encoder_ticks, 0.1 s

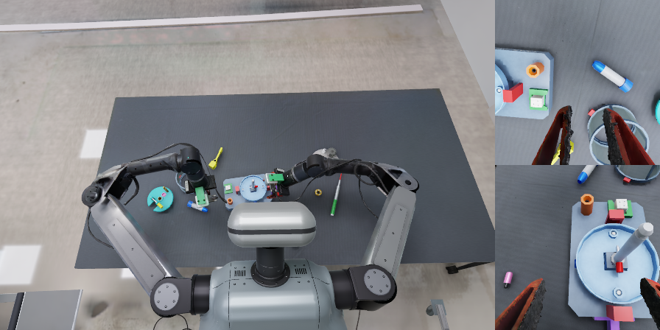R joints 27 142 -61 1 -45 -23, 365 -25 168, -9 70 -70, 99 12 -2, 63. L joints -44 135 -55 -9 90 89, 341 217 217, -14 -2 -99, -17 98 0, 23. Camera 23 44 1189, 40 1 -92, -3 -100 -2
2359,3662,1351,2062,1539,1786,63,1545,3584,1425,1944,3074,3064,23

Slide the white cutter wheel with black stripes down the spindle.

2411,3589,1448,2075,1531,1826,65,1545,3584,1425,1944,3074,3064,23
